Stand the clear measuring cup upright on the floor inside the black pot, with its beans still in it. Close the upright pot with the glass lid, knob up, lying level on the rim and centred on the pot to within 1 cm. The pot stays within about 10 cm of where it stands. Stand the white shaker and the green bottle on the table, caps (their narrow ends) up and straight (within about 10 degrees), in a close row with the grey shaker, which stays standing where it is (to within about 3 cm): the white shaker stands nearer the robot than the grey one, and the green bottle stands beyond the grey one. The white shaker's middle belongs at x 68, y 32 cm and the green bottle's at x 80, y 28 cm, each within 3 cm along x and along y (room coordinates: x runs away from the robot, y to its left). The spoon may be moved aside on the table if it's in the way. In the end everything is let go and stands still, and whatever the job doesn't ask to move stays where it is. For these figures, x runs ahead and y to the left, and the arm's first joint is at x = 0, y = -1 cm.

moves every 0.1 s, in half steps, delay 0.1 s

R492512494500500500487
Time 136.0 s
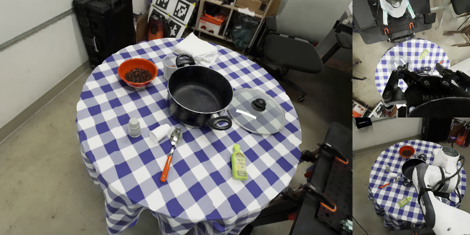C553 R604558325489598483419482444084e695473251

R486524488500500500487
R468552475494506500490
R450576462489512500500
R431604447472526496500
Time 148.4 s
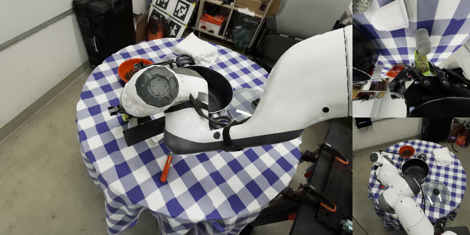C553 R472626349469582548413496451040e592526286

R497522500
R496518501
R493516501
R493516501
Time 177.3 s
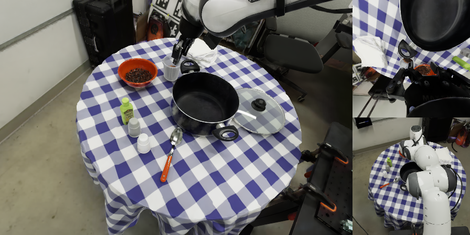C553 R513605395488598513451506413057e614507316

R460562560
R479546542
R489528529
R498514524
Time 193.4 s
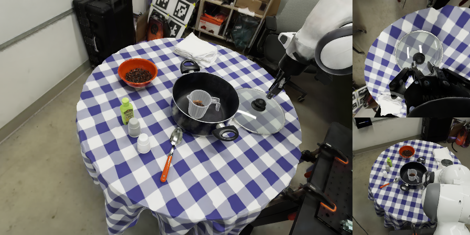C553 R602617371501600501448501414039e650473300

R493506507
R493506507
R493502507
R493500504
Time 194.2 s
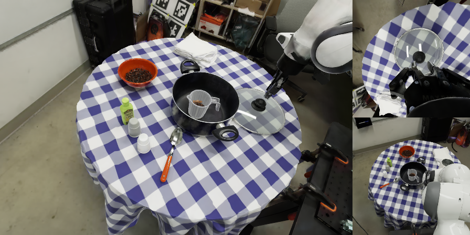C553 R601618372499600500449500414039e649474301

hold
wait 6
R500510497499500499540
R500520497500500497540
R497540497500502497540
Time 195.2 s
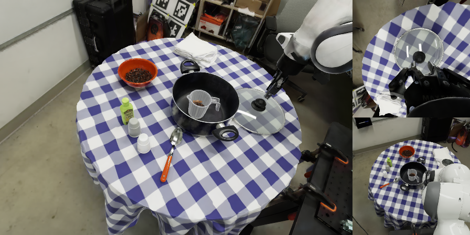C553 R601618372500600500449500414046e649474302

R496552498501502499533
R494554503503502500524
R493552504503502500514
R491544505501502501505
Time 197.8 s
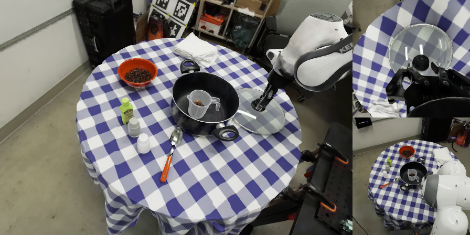C553 R600633372500600499449500414056e642480310

R501500499500500500460
R501500499501500499460
R501500499501500499460
R501500499501500499460
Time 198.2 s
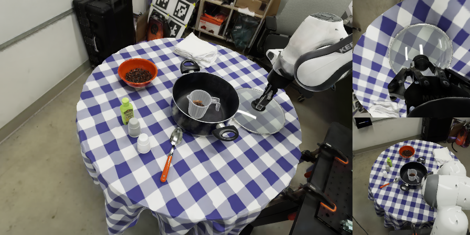C553 R600633372500600499449499414047e642480310

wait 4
R506488500
R511474503
R524442508
R536408512
R539360512
R538320508
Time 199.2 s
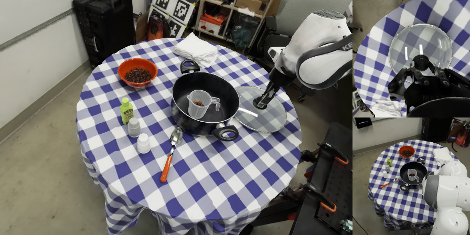C553 R602630374500600500449501414047e644479308

R507302499
R478302488
R431322477
R390344472
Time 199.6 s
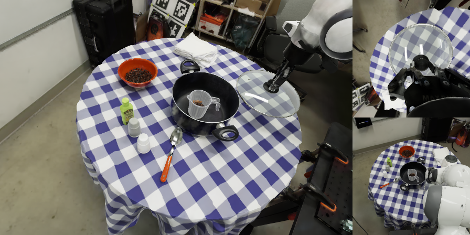C553 R602607376500600501449501414047e653471297

R355374467
R335398466
R328422470
R325440476
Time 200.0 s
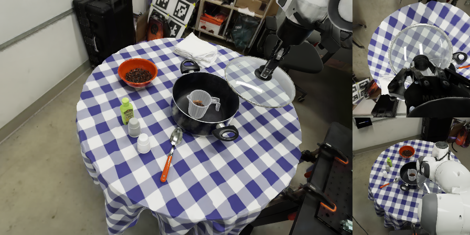C553 R581591370498600501450500414047e653470292

R325464482
R326482486497502494490
R346512492497502494490
R367534497497502494490
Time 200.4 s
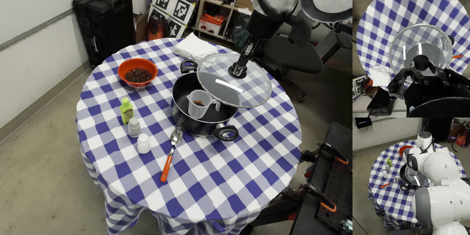C553 R555587364498600501450500414047e644474295

R409552503497502494490
R443560510497502494490
R468546516
R480528519
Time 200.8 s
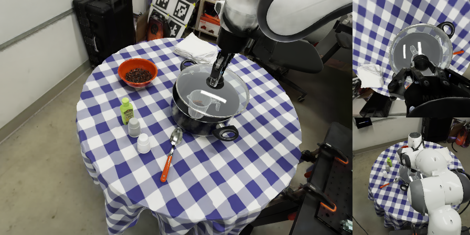C553 R542599361500600499450500413047e632481301

R484500518
R487480515
R488470514
R491466514
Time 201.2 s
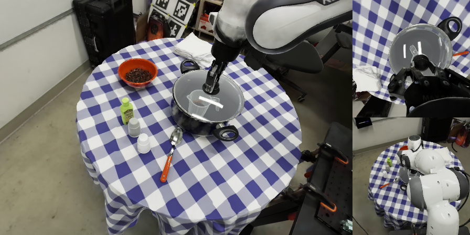C553 R541604362501600499450499413047e629484304

R493468513
R493470513
R496474510
R501480504
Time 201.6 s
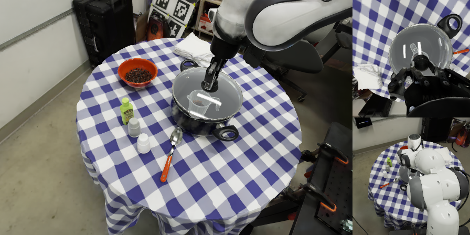C553 R540602363500600500450500414047e629484304

R507486499
R510492496
R509494495
R506496494
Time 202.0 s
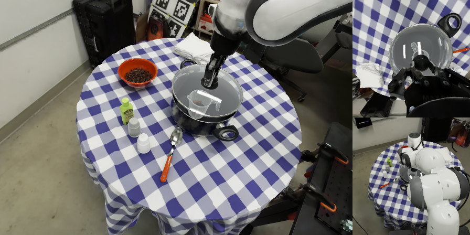C553 R540601364500600500449500414047e629484304

R503498494
R502500496
R502502496
hold
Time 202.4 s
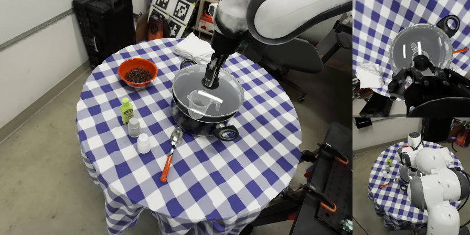C553 R540600364501600500449500414047e630483304

hold
hold
hold
hold
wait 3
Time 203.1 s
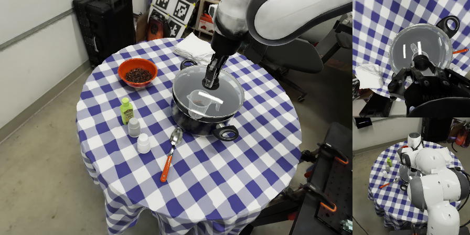C553 R540600363501600500449500414047e630483304

hold
R497506503
R496512504
R496522504
R494528506
R493532507
R488534508
R486536511
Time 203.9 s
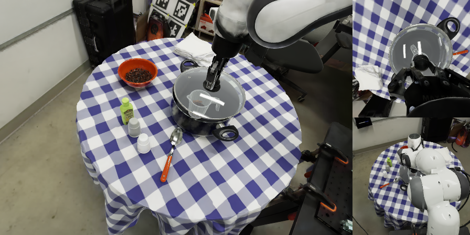C553 R541602363502600499449500414047e630483304

R486536511
R484534512
R486532511
R486528511
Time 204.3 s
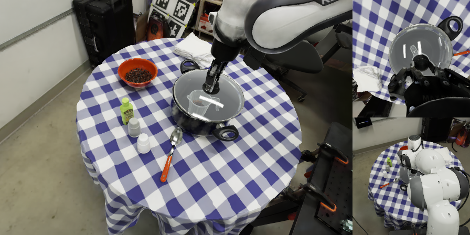C553 R541605362502600499449500414047e629484304

R486522511
R486518511
R487516512
R487516512
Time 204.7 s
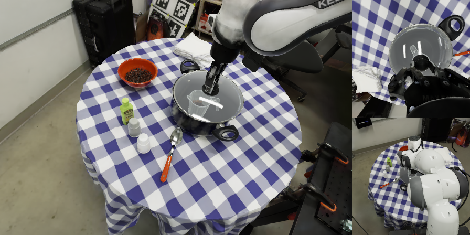C553 R541606362502600499449500414047e629485305

R486516511
R488516511
R490512510
R493506507
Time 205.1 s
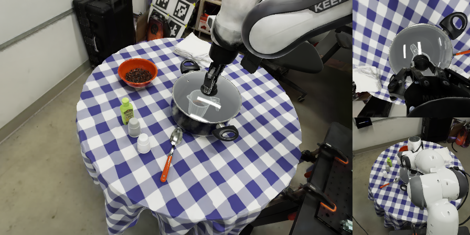C553 R540607363501600500449500414047e628485305

R494502506
R494502506
R496502504
hold
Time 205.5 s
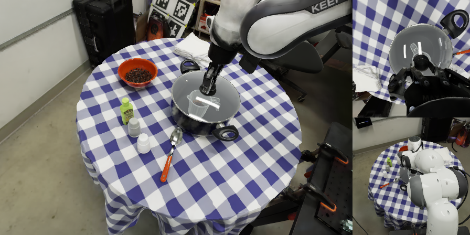C553 R540608364500600500449500414047e628486306

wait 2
R503502497
R503502497
R503502497
R503502497
R503502497
R503502497
R503502497500500500537
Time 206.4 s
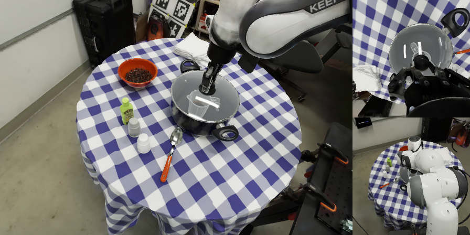C553 R539608364500600500449500414047e627486306

R503502497500500500537
R503502497500500500537
R503500497500500500529
R502488496500500500519
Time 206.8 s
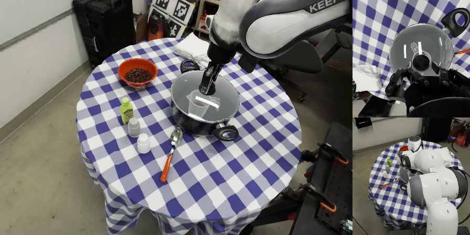C553 R539608364500600500449500414069e627486306

R503476497500500500510
R504444496
R506414494
R519384485
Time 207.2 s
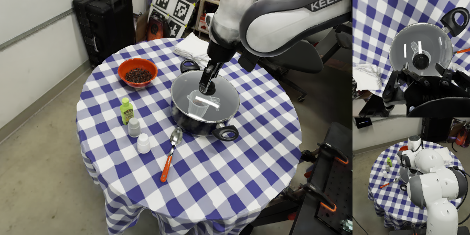C553 R539605365500600501449500414084e628485305

R530368474
R539376466
R543394459
R542426460
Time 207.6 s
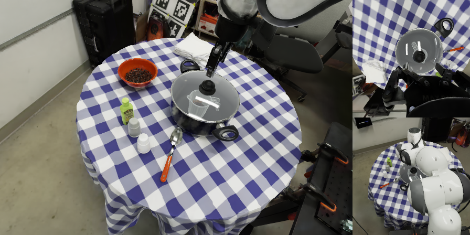C553 R540589364500600502449502414084e633480301

R538450461
R529474467
R523488472494500500500
R518494475494500500500
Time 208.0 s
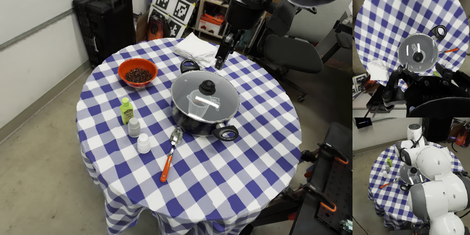C553 R543581362500600503449502414084e638476297

R515496478494500500500
R513494479
R513494479
R512494480
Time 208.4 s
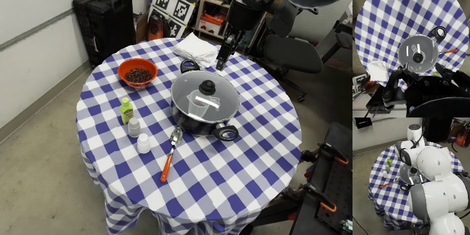C553 R544581361500600502449502414084e639476297

R507494485
R504494490
R502498496
hold
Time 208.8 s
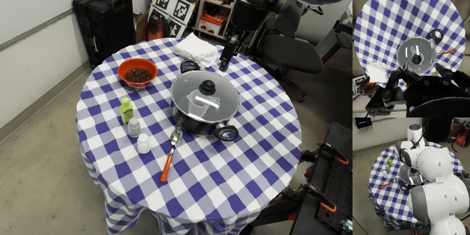C553 R545580359500600501449501414084e640475295

R500502503
R498504504
R498502504
R497502503
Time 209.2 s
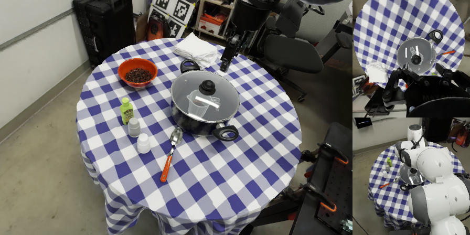C553 R546580359500600500449500414084e640475295

R497502503
R496502501
R496502501
R497502503
R497502503
R497502503
R497502503
R497502503
R497502503
R497502503
R497502503
R497500503
R496500504
R496498504
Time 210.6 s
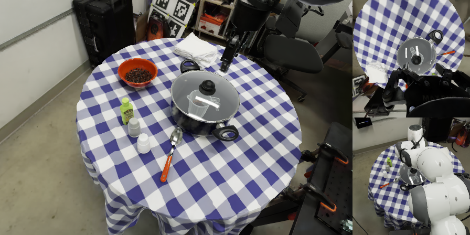C553 R546580359500600500449500414084e640475295

R494498503
R497500503
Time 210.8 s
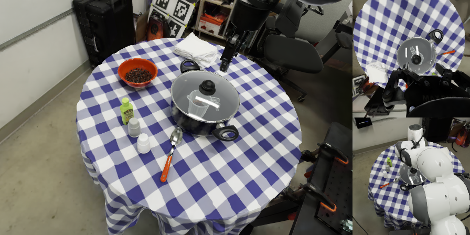C553 R545580359500600500449500414084e640475296

done
